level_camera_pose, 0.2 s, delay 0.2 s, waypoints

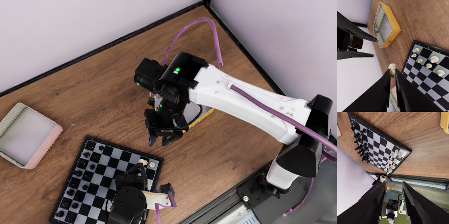R -20 571 123, -29 83 -47, 93 37 8, 32. L -66 583 54, 12 65 75, 0 76 -65, 9. Camera 750, 1 94 34, 100 -2 0
R495643281471583453593537508032 L483646264512565575500576435009

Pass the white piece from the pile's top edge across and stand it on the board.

R502642286471591470581540542034 L483646261509570571505571429002
